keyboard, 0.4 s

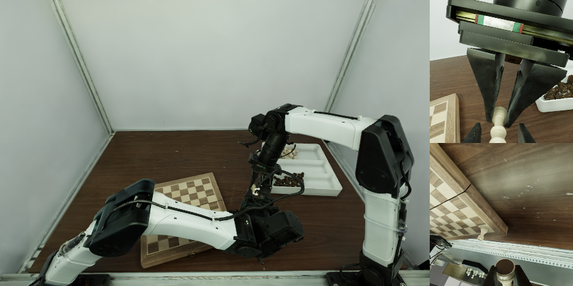R 123 520 424, -37 87 -33, 92 28 -28, 17. L 121 515 393, 8 17 98, 99 13 -10, 34. Camera 656, 0 63 78, 100 1 0

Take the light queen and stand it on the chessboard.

R> x15 L> r2 w1 x4
